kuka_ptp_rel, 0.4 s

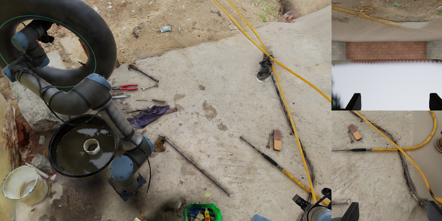R joints -73 -55 -111 -77 82 14, 379 -385 557, 50 -1 -87, 0 -100 1, 88. L joints 9 -125 -57 -17 18 -163, 262 1118 704, 88 46 -12, -46 89 0, 88. Camera -149 -153 1523, 39 40 -83, 72 -70 0

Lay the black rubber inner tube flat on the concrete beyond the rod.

L: PTP_REL {A1 -0.36, A2 2.03, A3 -3.22, A4 0.67, A5 -0.50, A6 0.54}
L: GRIP(87.6)
